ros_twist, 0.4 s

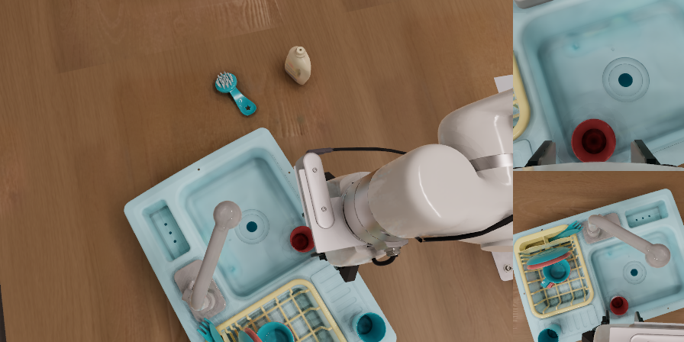R 404 -18 155, 26 1 -97, 2 -100 0, 50. Camera 504 35 832, -4 -23 -97, -99 17 0

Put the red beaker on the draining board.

twist: {linear: {x: 0.050, y: -0.001, z: -0.108}, angular: {x: 0.00, y: -0.03, z: 0.00}}
gripper: {position: 0.051}
